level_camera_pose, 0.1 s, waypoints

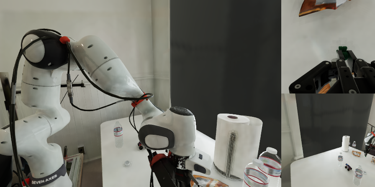R 124 468 335, 2 100 0, -25 0 97, 14. Camera 533, -1 19 98, 100 5 0
R531617334502600500475500597014

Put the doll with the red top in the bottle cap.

R517614345499600500476500597000
